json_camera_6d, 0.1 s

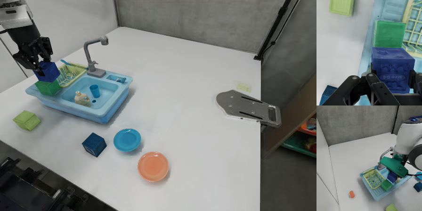R -409 -131 573, -3 69 73, 14 -72 68, 46. Camera 543, 2 -70 -72
{"arm": {"position": [-0.409, -0.131, 0.573], "rotation": [-0.990, -0.117, 0.073, 0.135, -0.717, 0.683], "gripper": 0.046}}

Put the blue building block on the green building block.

{"arm": {"position": [-0.434, -0.134, 0.576], "rotation": [-0.985, -0.136, 0.110, 0.174, -0.701, 0.691], "gripper": 0.006}}
